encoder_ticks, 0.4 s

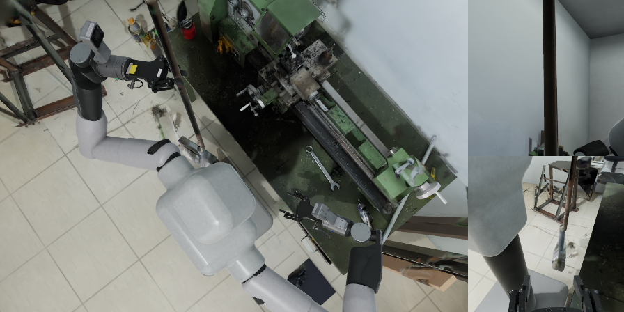R joints -67 108 42 -109 64 -18 72, 228 -124 204, -41 81 -42, 90 42 -7, 59. L joints 53 44 -116 -122 -115 54 -54, 155 297 626, 58 -78 22, -81 -59 5, 18. Camera 64 -27 1329, 11 13 -99, 79 -62 0
1285,3277,2523,812,2780,1845,2867,59,2654,2554,734,661,735,2659,1430,18

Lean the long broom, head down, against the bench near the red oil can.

1285,3277,2523,812,2780,1845,2867,60,2740,2464,626,687,762,2625,1513,0
